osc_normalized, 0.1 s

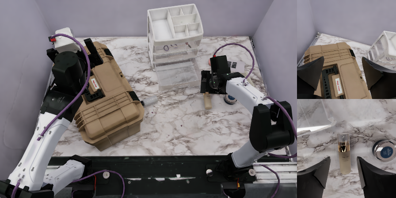R 366 -258 77, 53 -6 -85, -8 -100 2, 60. L 343 264 384, 98 16 -8, 17 -97 18, 87. Camera -165 41 952, 49 -1 -87, -2 -100 0

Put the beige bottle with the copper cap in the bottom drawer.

[0.002, 0.003, 0.006, 0.003, 0.000, 0.002, -0.37, 0.000, 0.000, 0.000, 0.000, 0.000, 0.000, -1.00]
